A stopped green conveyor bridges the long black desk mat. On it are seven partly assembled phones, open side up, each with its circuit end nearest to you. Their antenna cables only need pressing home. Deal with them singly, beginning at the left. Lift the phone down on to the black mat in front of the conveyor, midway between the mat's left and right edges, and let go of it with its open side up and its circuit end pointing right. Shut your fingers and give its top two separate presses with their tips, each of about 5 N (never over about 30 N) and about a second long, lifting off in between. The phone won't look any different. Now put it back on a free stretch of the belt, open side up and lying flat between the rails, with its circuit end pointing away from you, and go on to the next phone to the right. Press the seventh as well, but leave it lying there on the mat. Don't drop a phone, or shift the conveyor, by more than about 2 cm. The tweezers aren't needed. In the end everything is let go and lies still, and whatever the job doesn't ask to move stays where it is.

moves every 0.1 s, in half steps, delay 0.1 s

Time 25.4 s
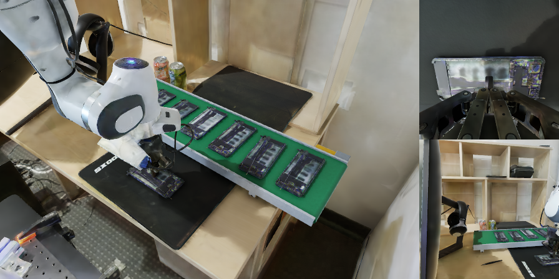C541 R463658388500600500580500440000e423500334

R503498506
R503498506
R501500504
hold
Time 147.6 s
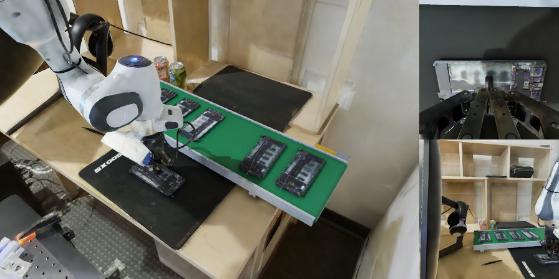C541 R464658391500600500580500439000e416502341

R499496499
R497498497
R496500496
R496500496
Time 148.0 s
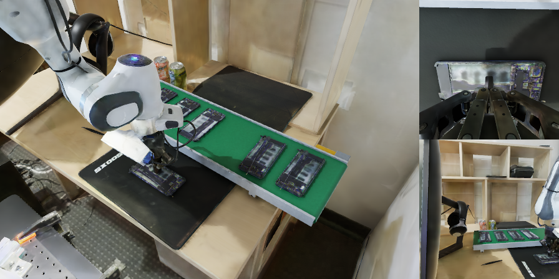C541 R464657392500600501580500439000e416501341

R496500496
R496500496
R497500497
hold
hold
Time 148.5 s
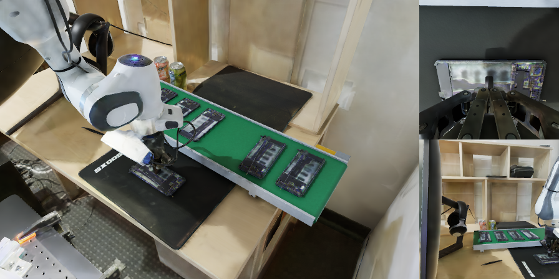C541 R464657391500600500579500439000e416501341

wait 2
R500498497500524500540
R499496496499550499540
R499498493499590499540
R497498494499618499540
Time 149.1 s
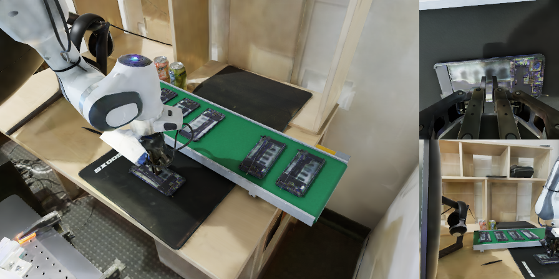C541 R464657391499600500570500428015e415501341

R496502499499638499540
R496506501499646499540
R499510501499646499540
R504516501497646497540
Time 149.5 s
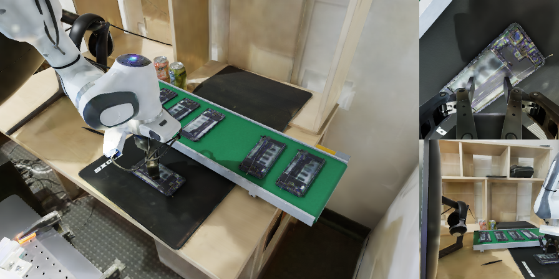C541 R463657390498600500508501400050e412501342

R508522500496624496533
R511528500496602496525
R514530503496566496516
R516528504496536496507
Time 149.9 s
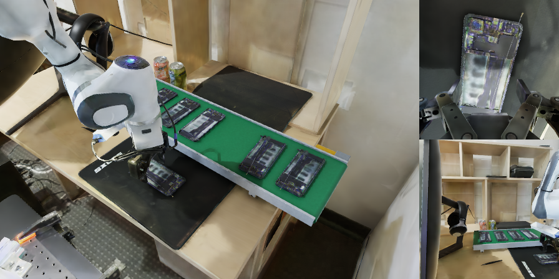C541 R461658389497600501450500414084e408502344

R520524505497518494500
R521522510497510494500
R521518510499506493500
R520516511499504493500
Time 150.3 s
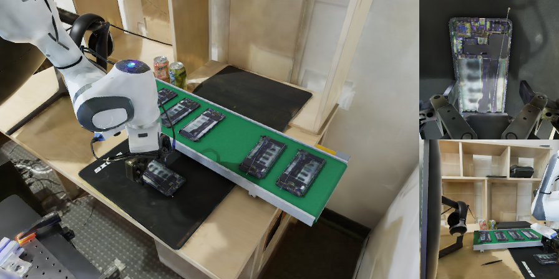C541 R461660389497600500441499419088e408503346

R520514511499502493500
R520514511499502493500
R520514511499502493500
R518514510499502493500
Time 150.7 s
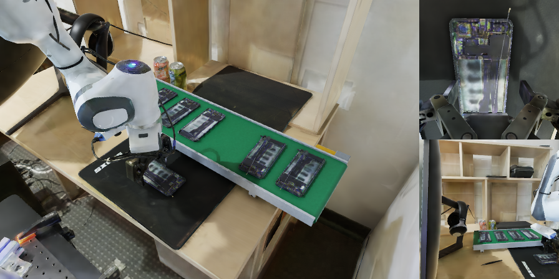C541 R461660389497600500440499420088e408503347

R516510507497502494500
R511506503
R507502501
hold
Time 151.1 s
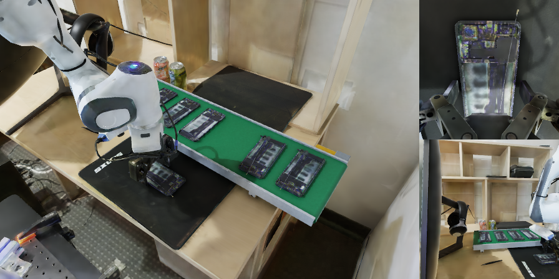C541 R463662390500600499440499420088e408505350

R500496497
R499496499
R497496497
R496496499
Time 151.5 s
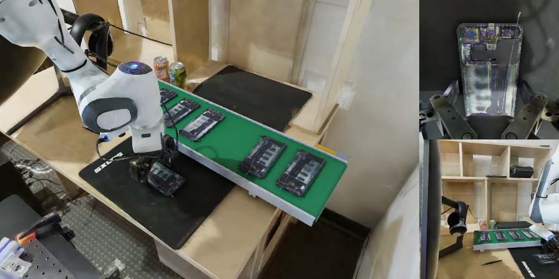C541 R464662390500600499439499420088e407506350

R496496499
R496496499
R496496499
R496496499
R496496499501500501460
R496496499501500501460
R496496499501500501460
R496496499501500501460
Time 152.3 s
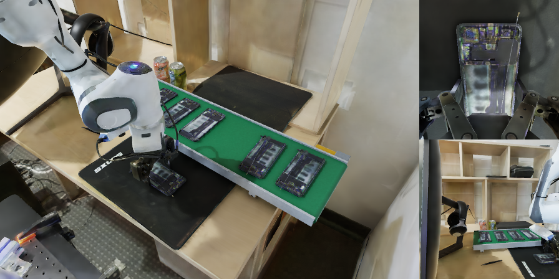C541 R464662390500600499439499421076e407506350

R496496499501500501460
R497498500501498501460
R497482500
R500470500
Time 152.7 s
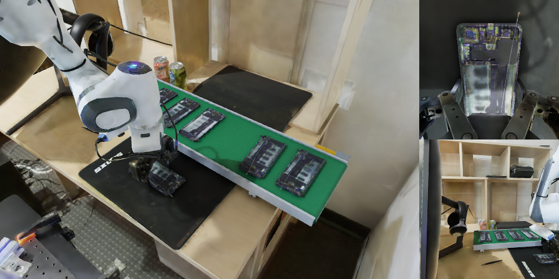C541 R464661390500600499439499421076e407505349

R509440503500492500490
R516414504500486500490
R533402515499470501490
R547400524499456504490
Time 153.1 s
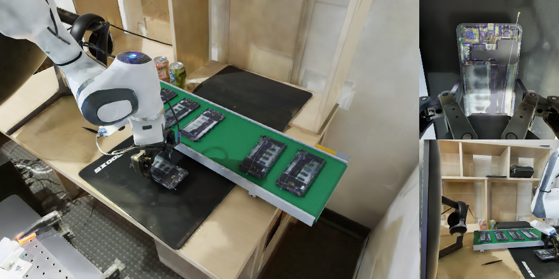C541 R466654391502600500444501417076e407502345

R578426538497432503490
R606452549497414503490
R632480557494400500490
R648502561492392500490
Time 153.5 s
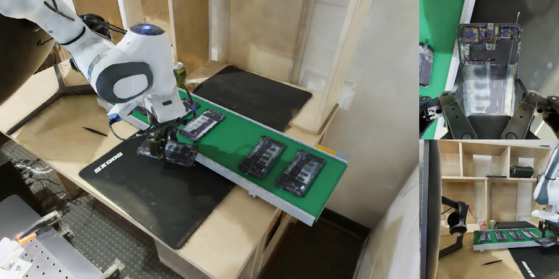C541 R476641397501600503473503404076e409498339

R653520567490386499490
R656530572490384499490
R652536574490386499490
R648538575490390499490
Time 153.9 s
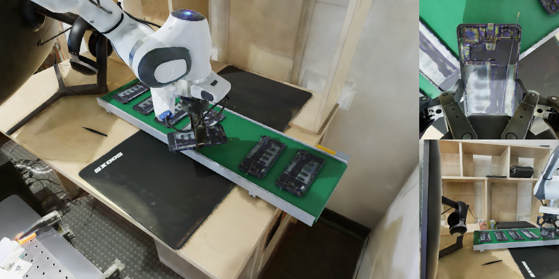C541 R496638405501600504529504404076e419504344

R629546565489404500490
R611552558490418501490
R581560546490440501490
R558564535492456503490
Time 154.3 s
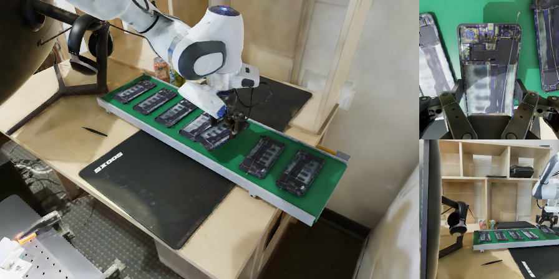C541 R513640413501600503568502427076e430514349

R536560524493472501490
R521554515493482501490
R513546510493490501490
R510538507494492503490
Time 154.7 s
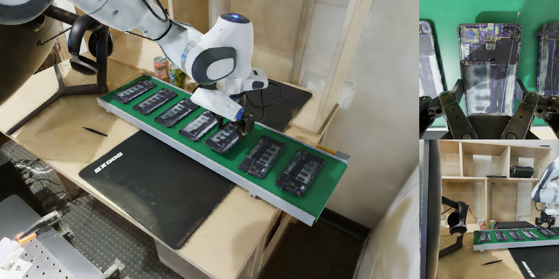C541 R518645416501600502577501436076e435520352

R510534504494494503490
R510532501494494503490
R510534501494494503490
R507534501494494503490
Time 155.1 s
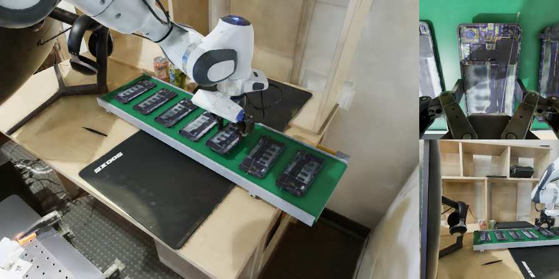C541 R518646417501600502577501436076e435521352

R506532503494494503490
R507530504496494501490
R507530504496494501490
R509528503496496501490
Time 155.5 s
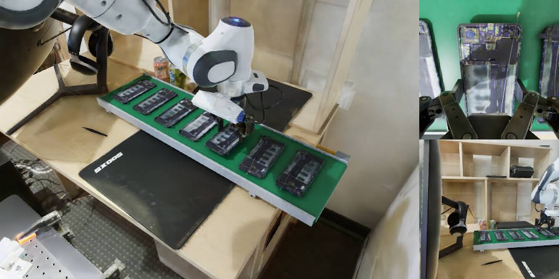C541 R518647417500600502577501437076e436522353

R509528503494496500490
R507526501494496500490
R506520503
R503510503
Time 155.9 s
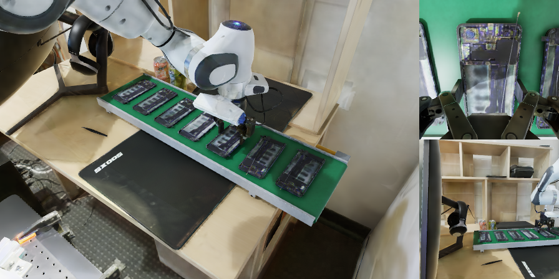C541 R519650417501600501578500438076e436524354

hold
hold
R497498497
R497496497
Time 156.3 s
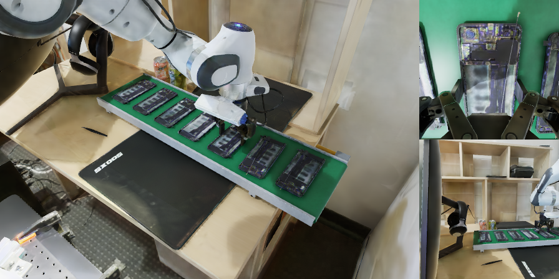C541 R520651417500600500579500438076e437526354

R497496497
R497496497
R497496497
R497496497
R497496497
R497496497
R497494497500500500514
R497492497500500500512
R497470497500500500512
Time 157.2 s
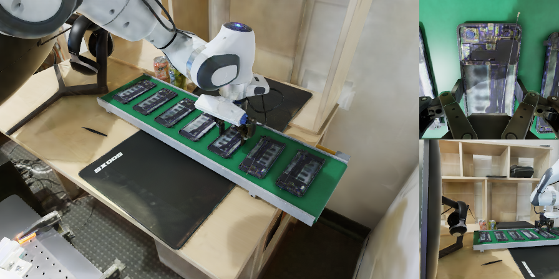C541 R520651417500600500579499439078e437525354

R497448497501500501507
R506446489
R514452480
R538472456499498501500
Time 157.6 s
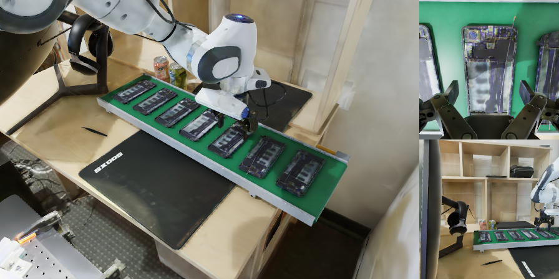C541 R520645417500600500579500439088e437523353

R556490437499496501500
R580502419499492501500
R597504410500490500500
R590512423500490500500
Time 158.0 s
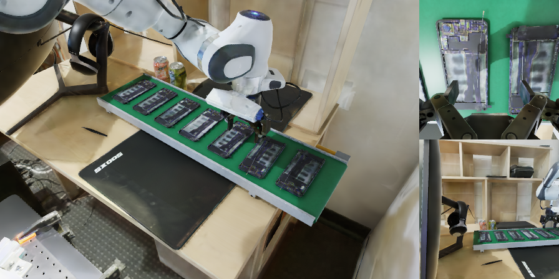C541 R528642408499600500580500439088e440522349

R579522440499490499500
R549536473499492499500
R528546497499494499500
R513548513
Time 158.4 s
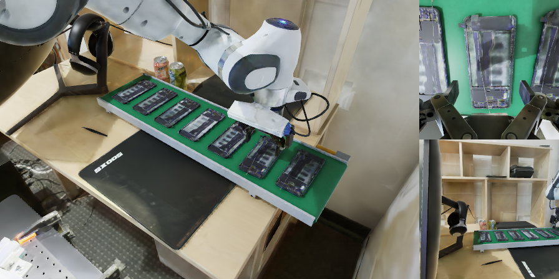C541 R539642396500600500581500441088e445523345

R510544518
R511536517
R514528514
R516524513
